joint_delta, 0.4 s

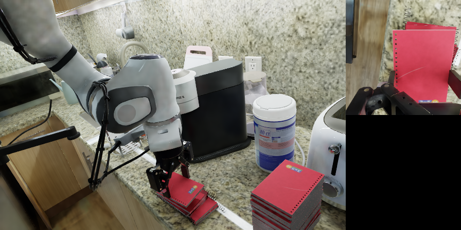R joints 26 27 -16 -130 17 154 73, 525 75 73, -1 1 -100, 98 19 0, 76. Camera 302 -333 498, 48 76 -43, 77 -60 -20

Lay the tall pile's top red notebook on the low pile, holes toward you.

R509546497535519507551490
